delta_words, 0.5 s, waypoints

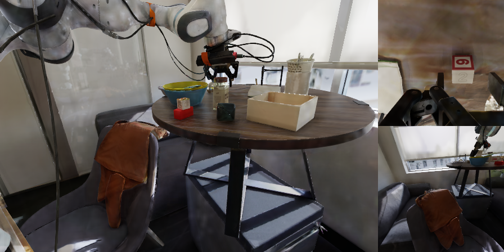R 141 130 798, 22 90 38, -93 7 37, 57. Camera 186, -2 36 93, 100 5 0

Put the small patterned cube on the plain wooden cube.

R right 13 down 37 away 23 tipaway 1 cw 2 tipright 1 close 1
